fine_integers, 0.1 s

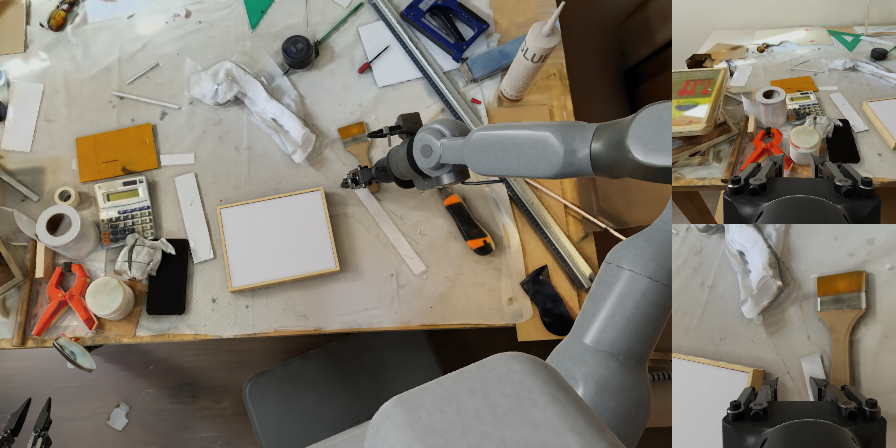R 509 -150 33, 29 39 -87, 1 -91 -41, 37. L 295 455 237, 76 -30 -57, -37 -93 0, 30. Camera 127 41 1193, 26 -11 -96, -38 -93 0
50927,-14963,3266,-26899,778,-4078,3680,29455,45524,23733,25972,-4985,13499,3023

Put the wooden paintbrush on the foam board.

52883,-16544,3459,-28490,296,-6504,3768,29450,45533,23727,25980,-4980,13487,2980
